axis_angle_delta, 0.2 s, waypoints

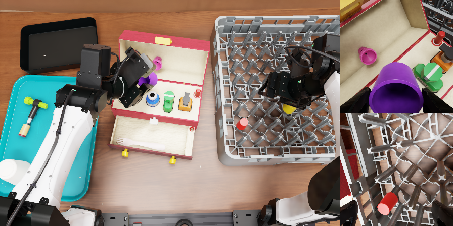R 336 -263 173, 19 33 -93, -20 -91 -36, 66. L 370 95 214, 46 -57 -68, -80 -60 -5, 46. Camera 32 36 907, 33 -1 -94, -2 -100 1

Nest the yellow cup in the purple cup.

right position: -0.9 -7.3 -2.7; rotation: -0.89 0.04 0.45 19.9; gripper: 6.7
left position: 1.5 2.7 -2.7; rotation: 0.16 0.61 0.77 29.3; gripper: 4.0
